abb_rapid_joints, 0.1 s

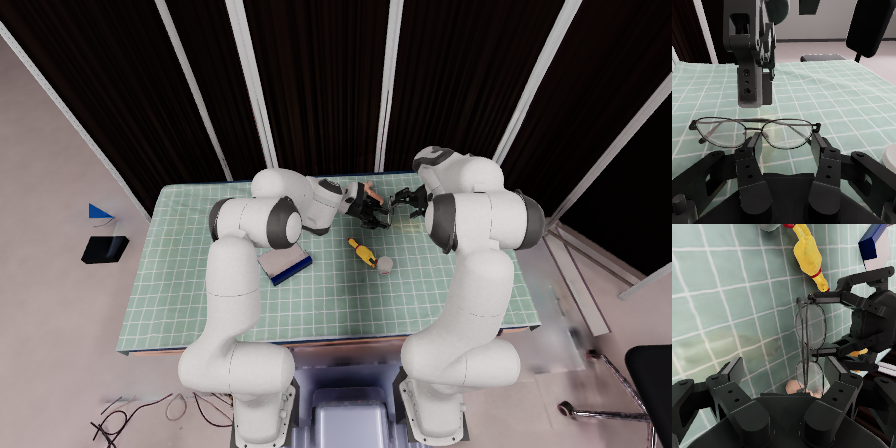R joints -6 24 -3 -118 49 129 101, 582 -229 104, 7 57 -82, 16 80 57, 85. L joints -5 43 -20 -101 -71 127 89, 558 -162 93, -15 -88 -44, -99 16 2, 51. Camera -193 16 1187, 56 0 -83, -3 -100 -2
T_ROB_R: MoveAbsJ [-5.5,23.5,-2.8,-118.1,49.3,128.7,101.2], vmax, fine, tool0;
T_ROB_R: g_MoveTo 85.0;
T_ROB_L: MoveAbsJ [-4.7,43.3,-19.8,-101.4,-70.9,126.6,89.2], vmax, fine, tool0;
T_ROB_L: g_MoveTo 50.8;

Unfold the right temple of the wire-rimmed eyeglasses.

T_ROB_R: MoveAbsJ [-5.2,24.3,-2.6,-118.4,49.8,130.0,100.5], vmax, fine, tool0;
T_ROB_L: g_MoveTo 10.6;
